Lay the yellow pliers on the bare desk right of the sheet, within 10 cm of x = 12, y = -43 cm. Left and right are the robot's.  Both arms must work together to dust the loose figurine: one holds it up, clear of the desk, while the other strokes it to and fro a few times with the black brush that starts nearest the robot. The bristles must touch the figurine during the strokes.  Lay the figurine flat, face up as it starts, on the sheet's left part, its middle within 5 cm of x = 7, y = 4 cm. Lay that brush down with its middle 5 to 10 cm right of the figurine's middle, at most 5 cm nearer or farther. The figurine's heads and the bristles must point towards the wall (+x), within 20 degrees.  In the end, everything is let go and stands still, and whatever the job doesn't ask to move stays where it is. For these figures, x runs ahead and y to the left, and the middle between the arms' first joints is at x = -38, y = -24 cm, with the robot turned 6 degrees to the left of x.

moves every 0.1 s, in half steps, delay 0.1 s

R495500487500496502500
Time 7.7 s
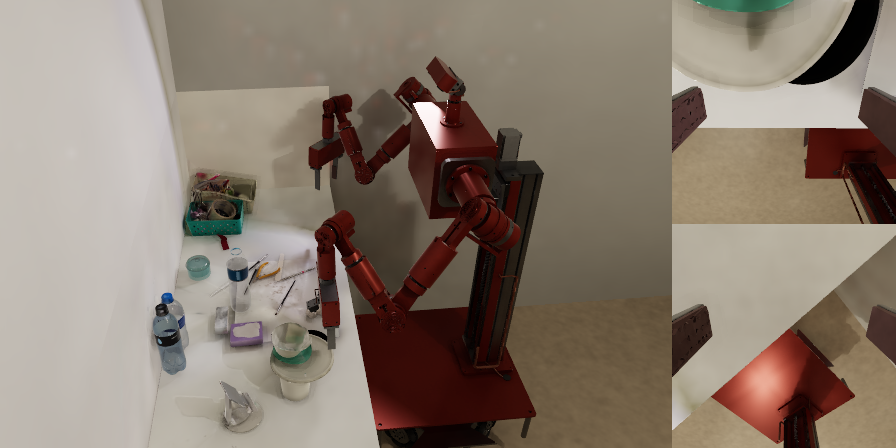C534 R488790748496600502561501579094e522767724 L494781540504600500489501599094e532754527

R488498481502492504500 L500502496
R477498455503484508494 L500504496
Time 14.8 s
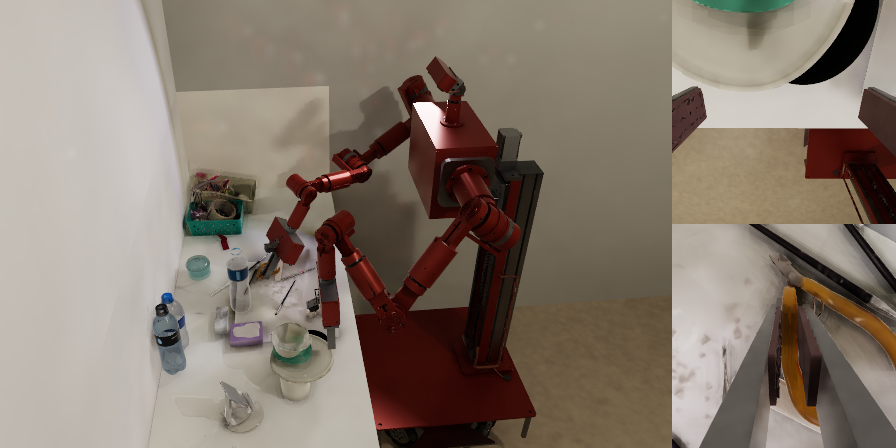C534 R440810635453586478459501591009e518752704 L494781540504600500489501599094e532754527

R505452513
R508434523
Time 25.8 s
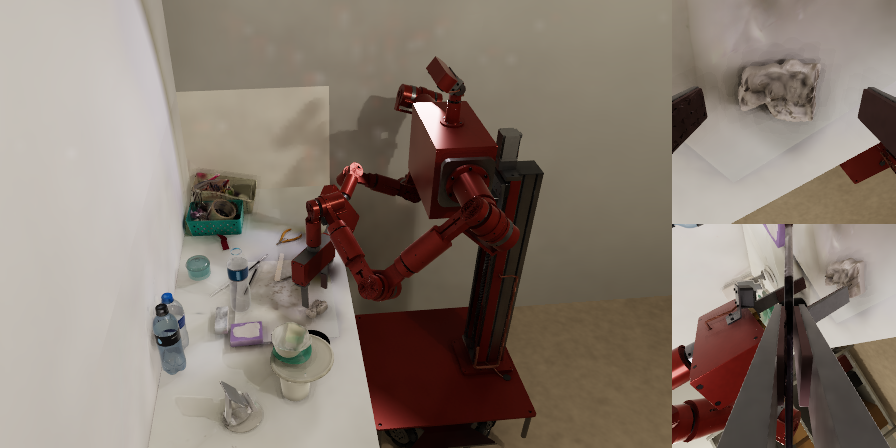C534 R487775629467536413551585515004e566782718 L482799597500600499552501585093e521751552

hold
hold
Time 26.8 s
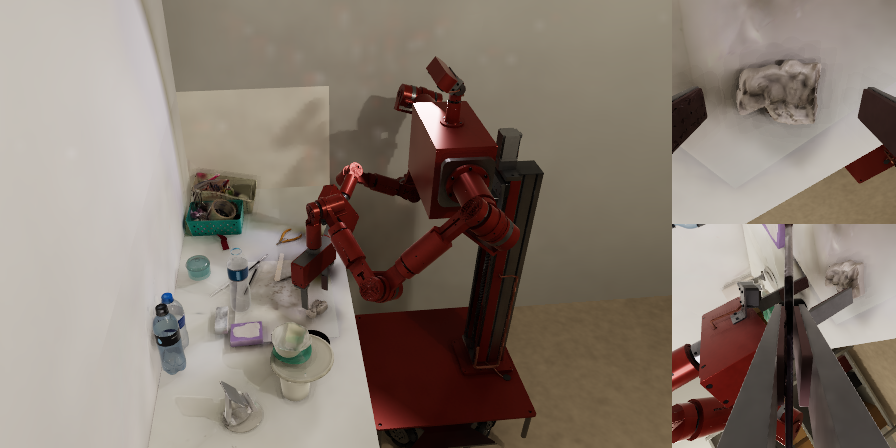C534 R487775629467536413551585515004e566782719 L482801597500600500556500583093e522753552

L500536496
L500530498
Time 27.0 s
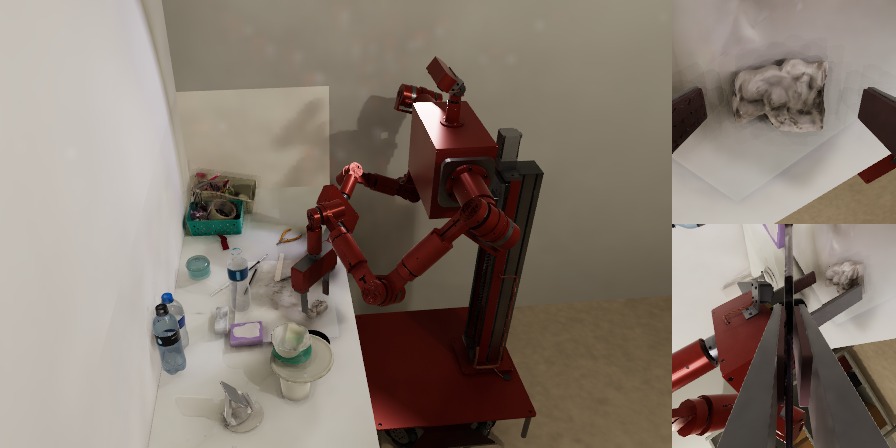C534 R487775629467536413551585515004e566782719 L482805596500600500559500581093e524754551

L500522500e513518509
L500514500e513516513
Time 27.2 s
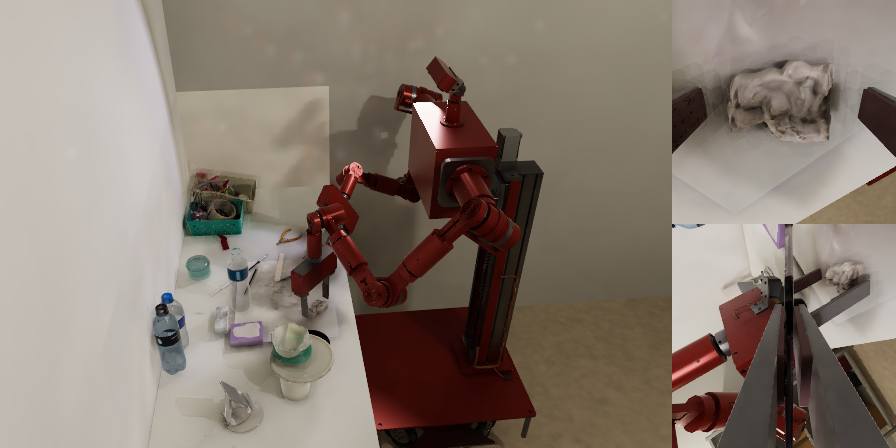C534 R487775629467536413551585515004e566782719 L482808596500600500559500581093e525756551

L502508500
hold
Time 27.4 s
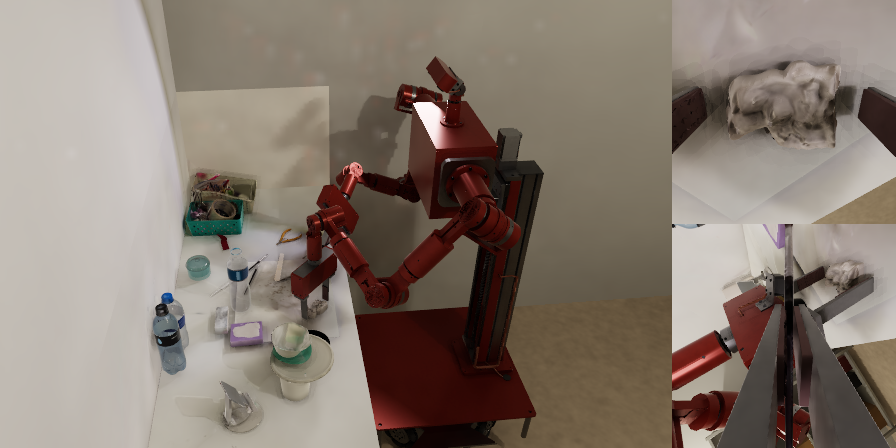C534 R487775629467536413551585515004e566782719 L482810596500600500559500581093e526757551

hold
hold
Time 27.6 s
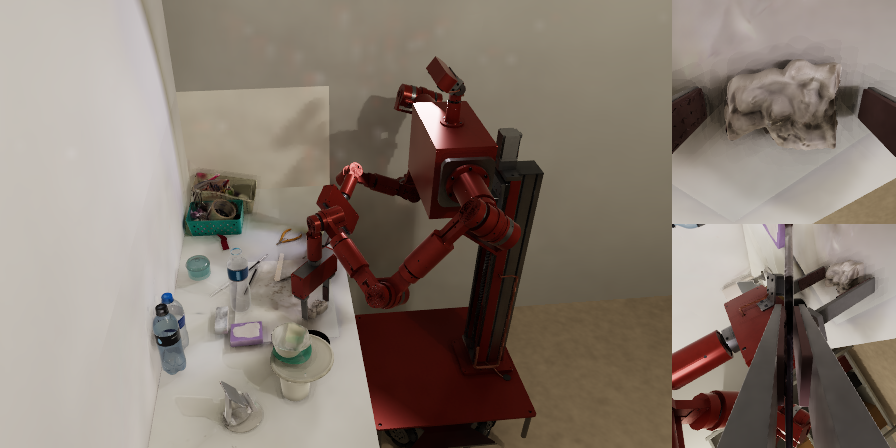C534 R487775629467536413551585515004e566782719 L482810596500600500559500581093e526757552

hold
L500500500500500500460
L500500500500500500460
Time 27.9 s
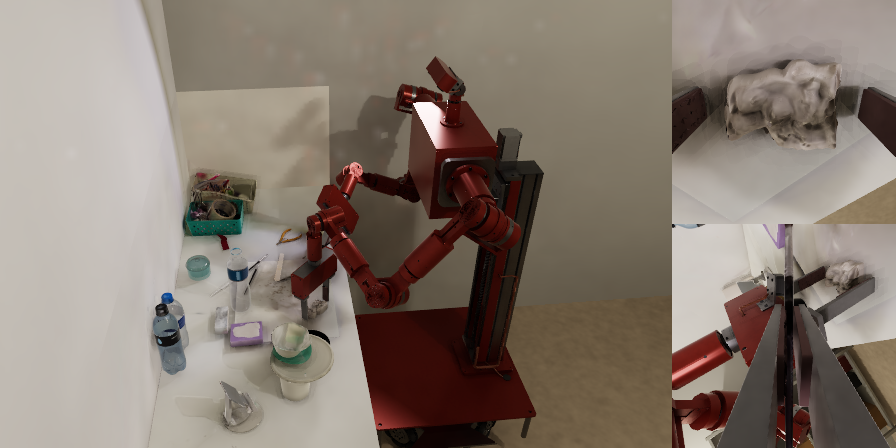C534 R487775629467536413551585515004e566782719 L482810596500600500559500581086e526757552

L500500500500500500460
L500500500500500500460
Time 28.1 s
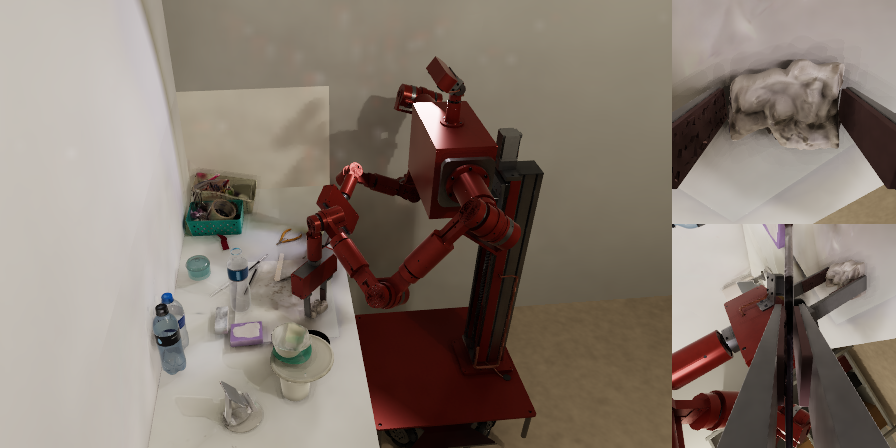C534 R487775629467536413551585515004e566782719 L482810596500600500559500581068e526757552

L500500500500500500460
L500500500500500500460
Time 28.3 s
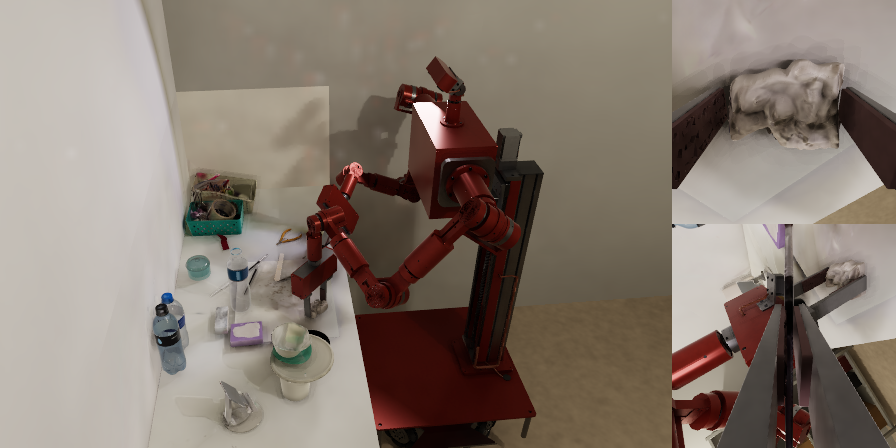C534 R487775629467536413551585515004e566782719 L482810596500600500559500581068e526757552

L500484500
L500470500
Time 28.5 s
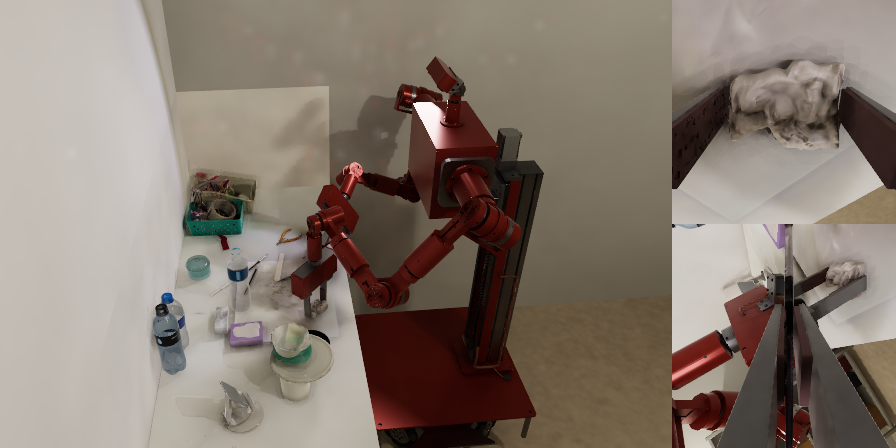C534 R487775629467536413551585515004e566782719 L482810595500600500559500581068e526757552

Re480510532 L492458501500494500490
Re473512541 L482450502500490502490
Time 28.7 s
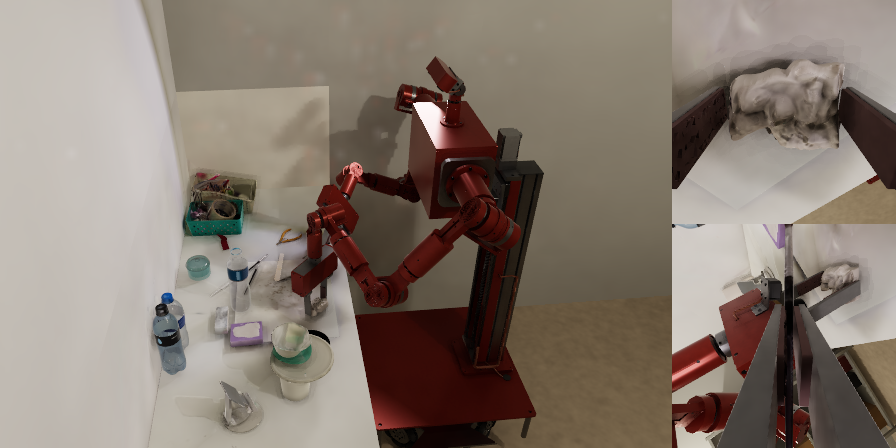C534 R487774628467536413551585515004e565782720 L482806595500600499558500582068e525756552

L475458503501462506490
L472470503501434510490
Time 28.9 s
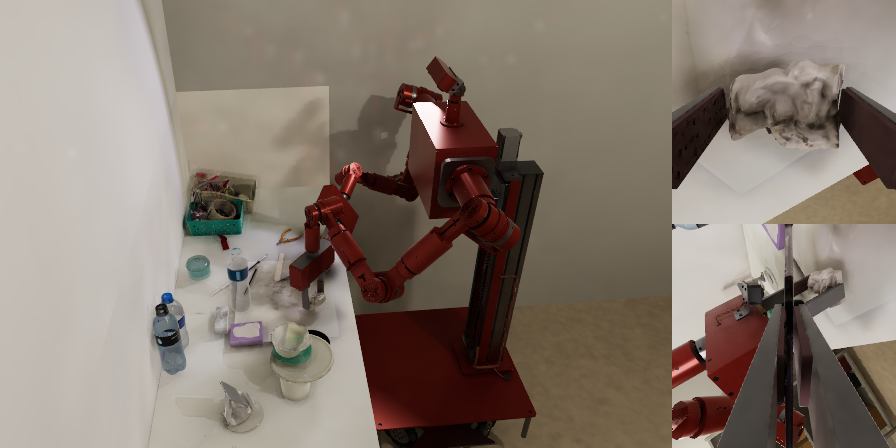C534 R487775629466536413551585516004e563783723 L480801596499600500551501586068e523754554

R503500486e477506524 L466478502501426512490
R507500473e474504521 L461480504501424512490
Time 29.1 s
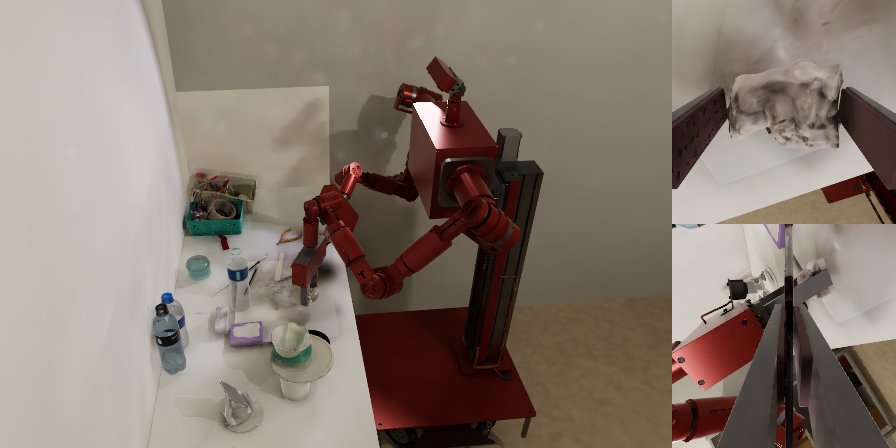C534 R487774628466536413551585515004e562783723 L476797596495600499525502597068e523753557

R514500441 L463482504501432510490
R519498414 L465484504501440510490e488484515
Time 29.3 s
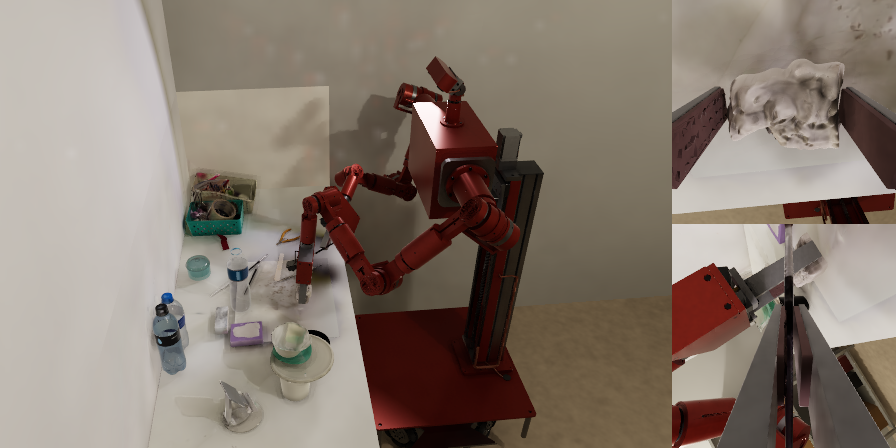C534 R488775624466536413550585515004e561783723 L472796597491600498497502600068e523753560

R516498409 L476490501501458506490e488484499
R507500414e466486476 L486492499502476504490
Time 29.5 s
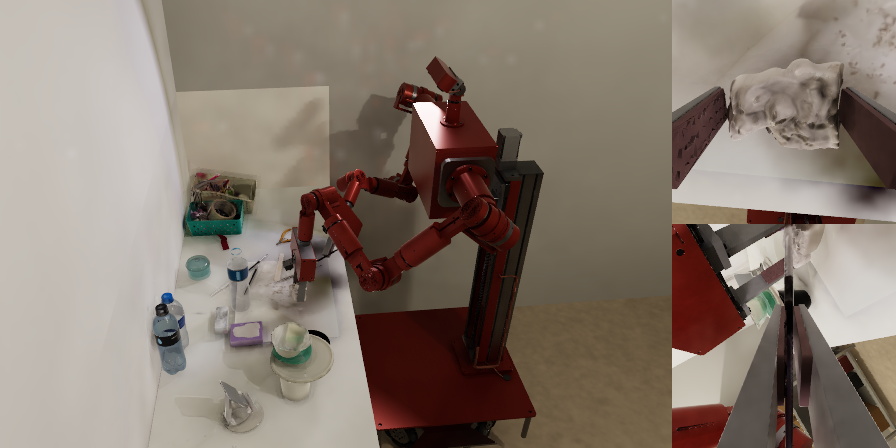C534 R490775614466536413551585516004e561781718 L469794597488599496476501597068e522752562

R478506439e438490499 L494498499500490502490
R451514465 L498500500
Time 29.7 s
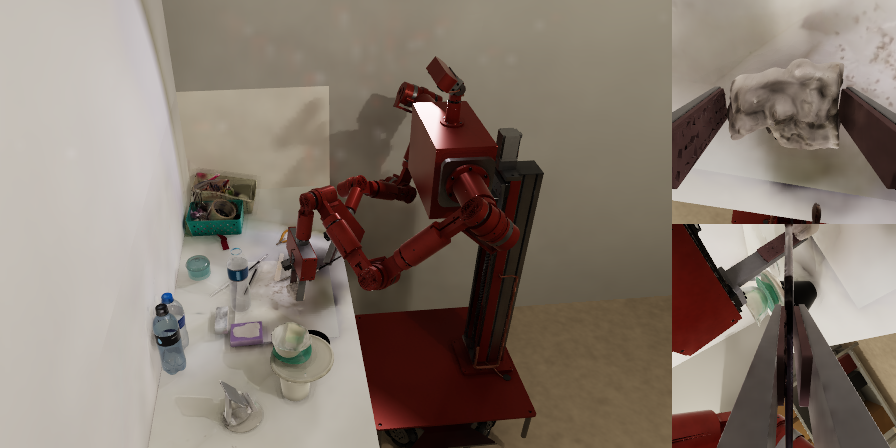C534 R490774605467536413551585515004e557779714 L468794597488599496469500595068e521751562

R460518484 Le492490483
R475520493 Le490488479
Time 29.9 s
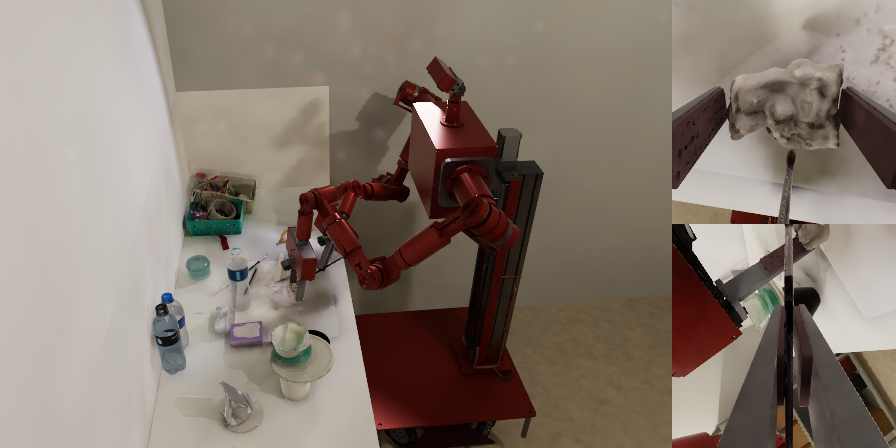C534 R486776602467536413551585516004e552778714 L468794597488599496469500595068e521751562

R484522498e458504534
R490522501e458506540
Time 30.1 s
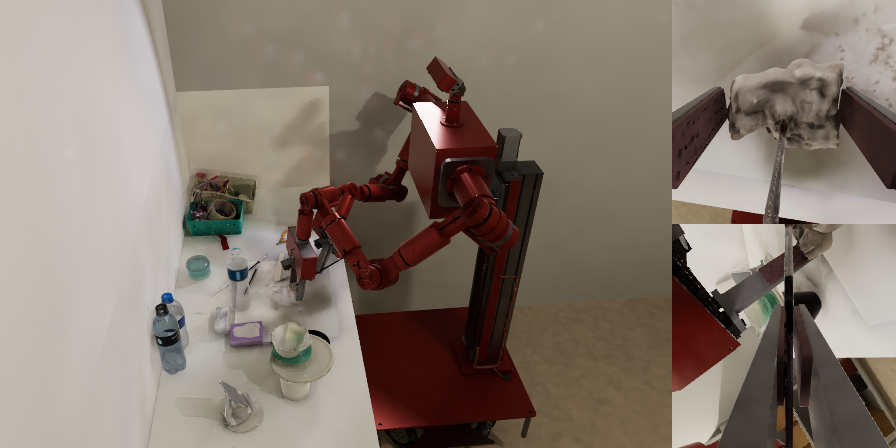C534 R484778601467535412551585515004e550778714 L468794597488599495469501595068e520750560

R491516505
R496508504
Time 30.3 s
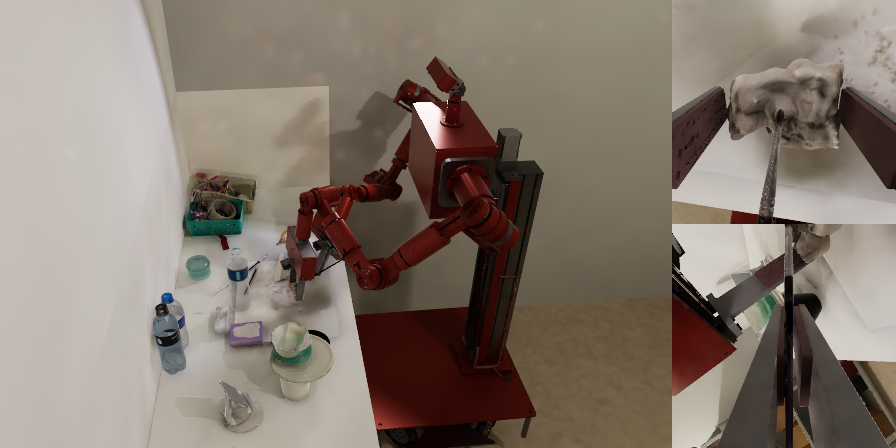C534 R483779600467535412550585515004e547778717 L468794597488599495469501595068e520750561

R496504504
R496504504
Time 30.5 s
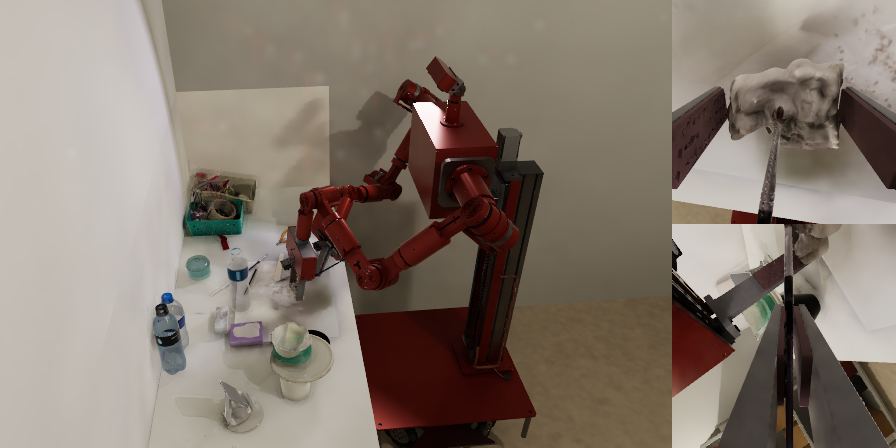C534 R483779600467535412550585515004e546778717 L468794597488599495469501595068e520750560

R497504506
R497506506
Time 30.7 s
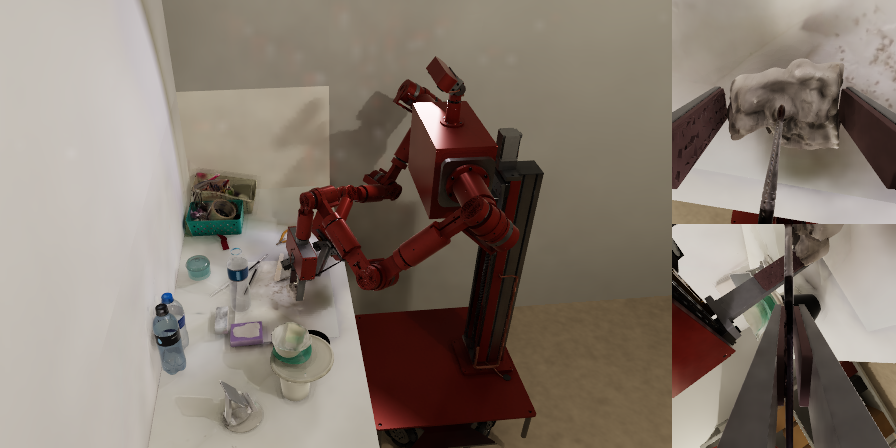C534 R483779600467535412550585515004e546778717 L468794597488599495469501595068e520749560

R498504502
R498500500
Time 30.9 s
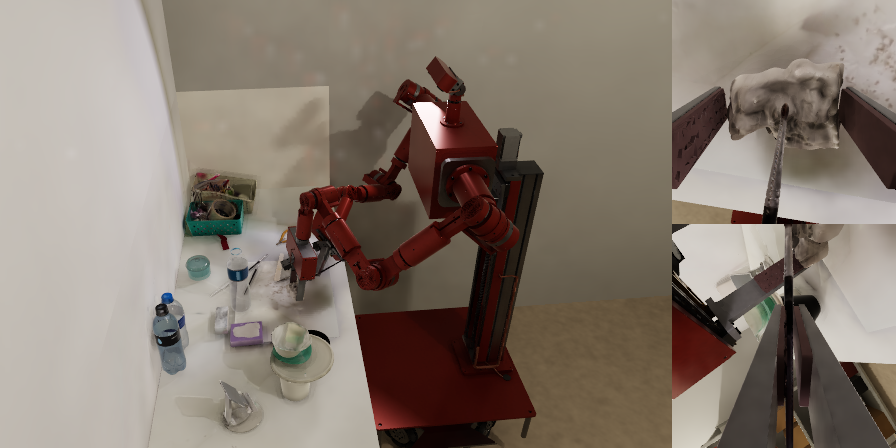C534 R483779601467535413550585515004e546778718 L468794597488599495469501595068e520749560

hold
hold
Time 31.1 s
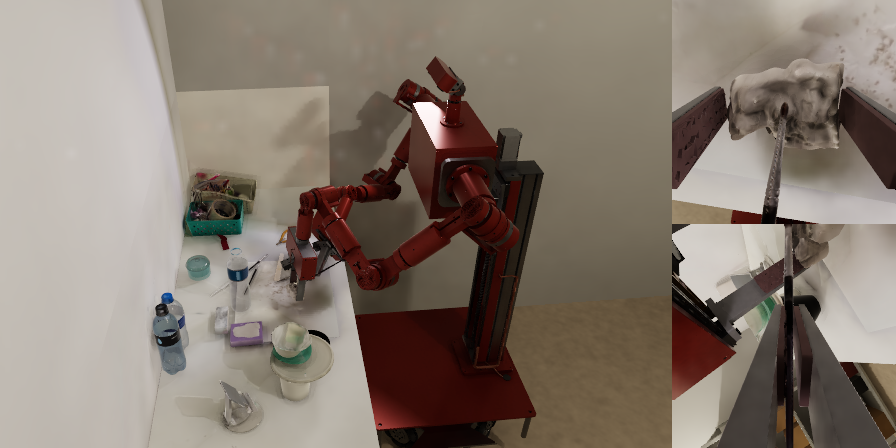C534 R482780601467535413550585515004e546778718 L468794597488599495469501595068e520749560

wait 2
R501502510
R504502521
R504502523
